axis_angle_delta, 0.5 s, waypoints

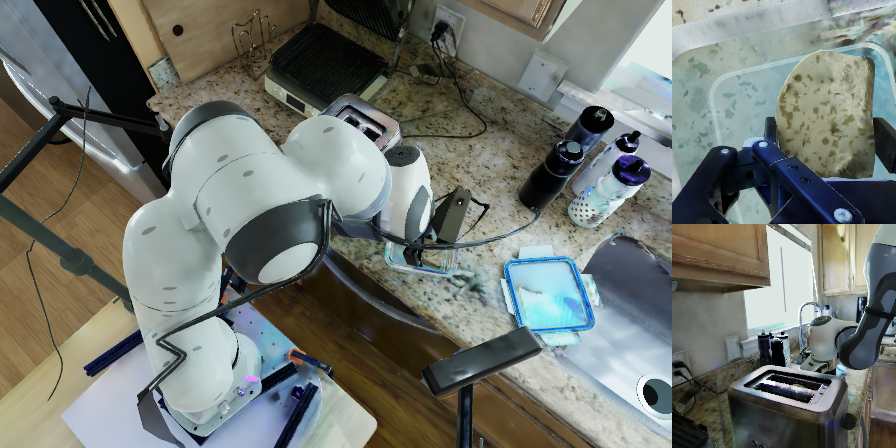R 486 -192 14, 5 -32 -95, -97 -25 3, 67. Camera 40 -292 984, 34 29 -90, 64 -77 -1

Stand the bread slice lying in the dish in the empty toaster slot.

position: 0.0 0.0 0.2; rotation: -0.29 -0.96 -0.06 0.3; gripper: 7.2
